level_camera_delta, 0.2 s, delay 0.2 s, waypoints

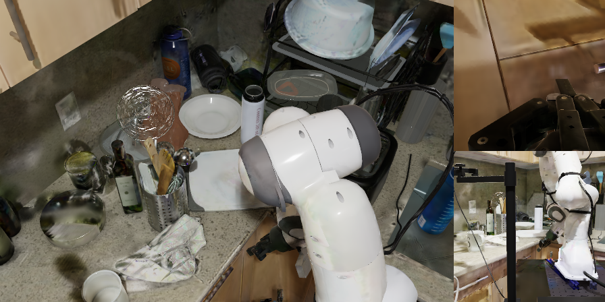R 77 1111 629, -60 79 13, -52 -27 -81, 0. Camera 1206, 0 73 68, 100 0 0

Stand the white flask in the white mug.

R529422481485515478553
